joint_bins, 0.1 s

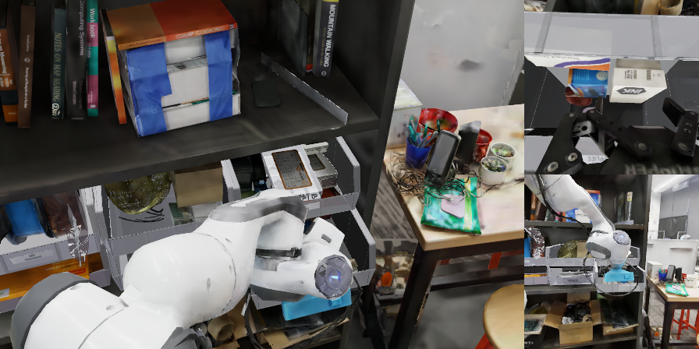R joints 32 -8 -41 -138 70 147 -108, 574 -20 84, 56 47 -68, -65 76 0, 89. Camera -135 -309 1013, 67 33 -67, 44 -90 0

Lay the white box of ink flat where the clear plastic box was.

128 128 128 128 128 128 128 255
